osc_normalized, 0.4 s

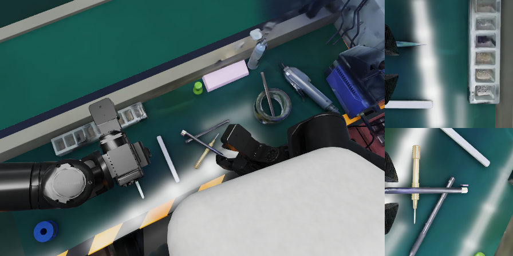R 261 -35 49, 30 40 -86, 81 -59 0, 26. L 256 199 93, 16 6 -98, 35 -94 0, 23. Camera 148 58 846, 23 -2 -97, -7 -100 0

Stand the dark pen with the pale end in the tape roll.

[0.017, 0.018, -0.037, 0.000, 0.000, 0.000, 0.43, 0.000, 0.000, 0.000, 0.000, 0.000, 0.000, 0.49]
